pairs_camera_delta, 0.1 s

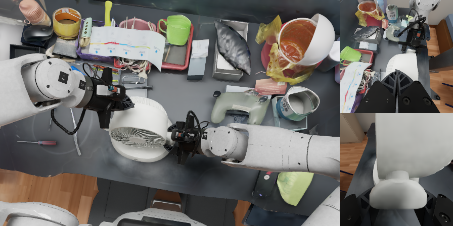R -3 81 966, -67 -1 75, 22 -96 18, 41. L -106 -21 801, 55 16 82, -1 98 -18, 0. Camera 1038, 0 -18 -98

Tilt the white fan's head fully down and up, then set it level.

R: position x=+0 y=+0 z=+0 rotation rx=+0.0 ry=+0.1 rz=+0.0 grip=-41 | L: position x=+4 y=-1 z=-1 rotation rx=+0.0 ry=+0.0 rz=-0.3
